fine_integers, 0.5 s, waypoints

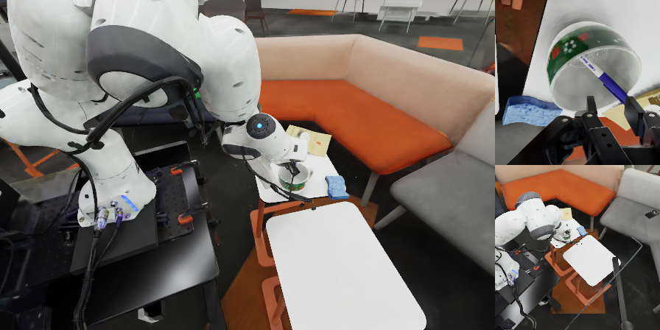R 542 -18 139, 45 29 -84, -15 96 25, 35. Camera 220 -542 738, 20 69 -69, 94 -34 -6
54173,-1758,13917,-1103,26231,3854,3455

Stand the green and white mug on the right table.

53393,-2078,14567,4690,27704,2681,3399
